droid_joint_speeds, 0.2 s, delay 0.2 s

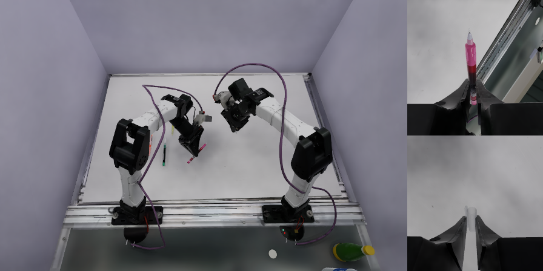R joints 30 103 92 -57 -8 -16, 330 -93 140, 23 30 -93, 74 -67 -4, 13. L joints -27 111 86 -70 43 14, 231 68 108, -37 -58 -72, -48 -55 69, 9. Camera -167 45 951, 49 -1 -87, -1 -100 0

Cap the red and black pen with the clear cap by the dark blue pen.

[0.14, -0.19, -0.34, 0.33, 0.02, -0.57, 1.00, -0.01, -0.01, 0.01, 0.01, 0.00, -0.03, 1.00]
